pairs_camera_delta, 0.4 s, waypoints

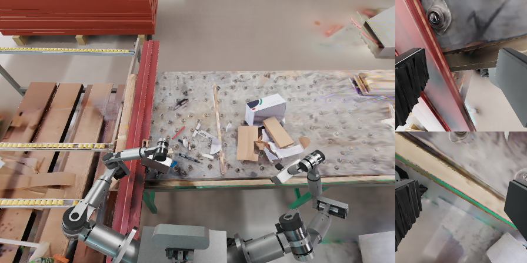R 422 230 1187, -2 31 95, 82 -53 20, 72. L -244 221 1224, -31 58 75, 92 39 8, 58. Camera 1238, 2 -53 -85

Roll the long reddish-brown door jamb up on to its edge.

R: position x=+0 y=+0 z=+0 | L: position x=-9 y=+40 z=-16 rotation rx=-1.4 ry=-16.5 rz=+3.9 grip=-1
